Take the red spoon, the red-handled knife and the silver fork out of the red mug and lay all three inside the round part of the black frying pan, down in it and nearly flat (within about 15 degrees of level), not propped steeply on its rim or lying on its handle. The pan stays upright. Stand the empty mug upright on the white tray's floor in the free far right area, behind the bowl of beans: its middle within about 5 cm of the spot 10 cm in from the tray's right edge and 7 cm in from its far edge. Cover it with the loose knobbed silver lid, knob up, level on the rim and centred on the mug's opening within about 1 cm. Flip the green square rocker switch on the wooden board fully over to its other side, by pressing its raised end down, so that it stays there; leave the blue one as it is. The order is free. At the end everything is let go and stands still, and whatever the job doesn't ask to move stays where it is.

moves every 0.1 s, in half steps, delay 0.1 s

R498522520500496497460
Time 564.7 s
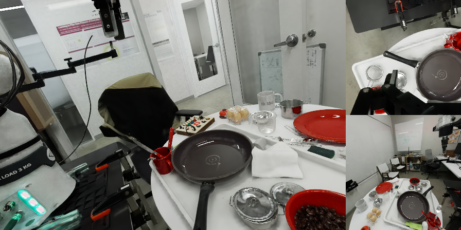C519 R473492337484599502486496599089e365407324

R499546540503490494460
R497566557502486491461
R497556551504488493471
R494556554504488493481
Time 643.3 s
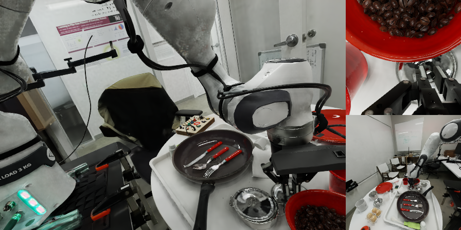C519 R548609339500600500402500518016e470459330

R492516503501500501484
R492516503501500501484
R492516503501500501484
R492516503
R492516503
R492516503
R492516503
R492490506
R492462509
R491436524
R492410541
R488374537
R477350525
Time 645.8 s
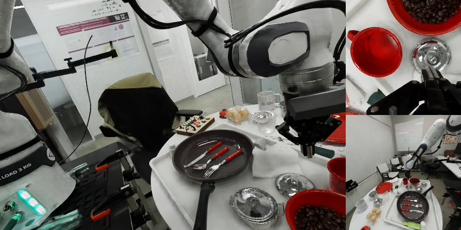C519 R560583340502600497402503519000e465447331

R491486498
R493486499
R485496505501486501540
R478506510500474503540
R471516517502460504537
R467524521503454503527
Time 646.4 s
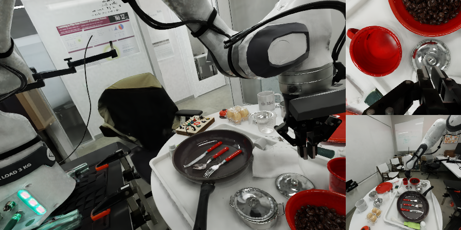C519 R559584340502600496401503513017e465447331

R469532523504450504518
R470538521506448503509
R478544515507450504500
R483544509506456503500
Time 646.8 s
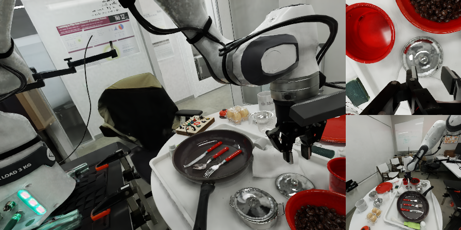C519 R555588343501600496401501490040e465448331

R490538508506466503500
R496532504507472501500
R500526506507476501500
R504524504506480500500
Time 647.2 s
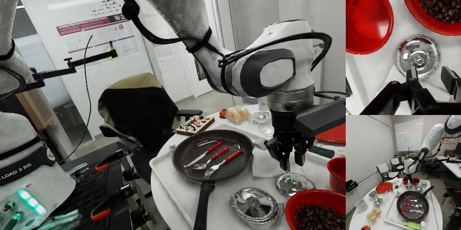C519 R553594344500600497404499472040e467451329

R507522504506482500500
R509524505506482500500
R510524504506482500500
R510520504506484500500
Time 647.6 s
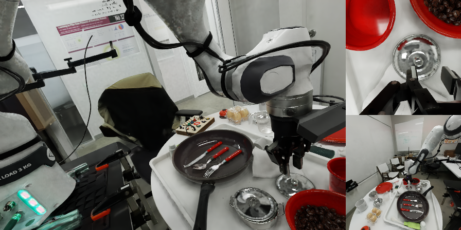C519 R552596344500600498406499465040e467453329

R511514502506488500500
R512510505506492500500
R512506505506494500500
R510504504506496500500
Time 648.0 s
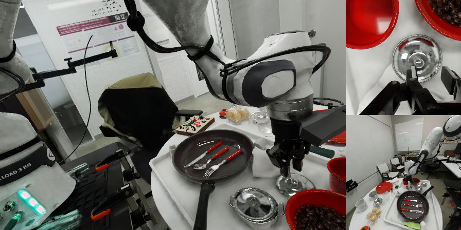C519 R552598344500600498407499463040e468454328

R510504504504496501500
R509504502504496501500
R507504501
R503504500
